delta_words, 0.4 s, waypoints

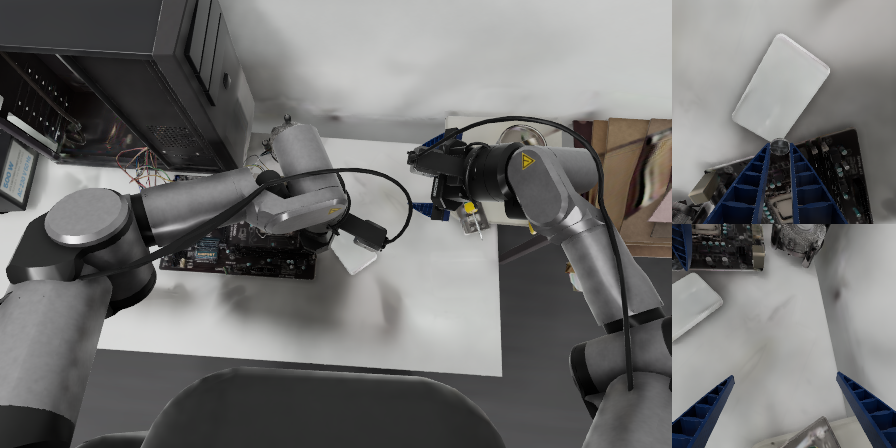R 157 803 299, -51 82 27, 17 -21 96, 100. L -19 837 200, 9 100 -4, -37 0 -93, 18. Camera 886, 0 97 25, 100 0 0

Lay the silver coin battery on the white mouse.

R right 0 tipaway 0 open 1 L right 43 up 4 near 18 tipaway 1 cw 5 tipleft 2 close 18
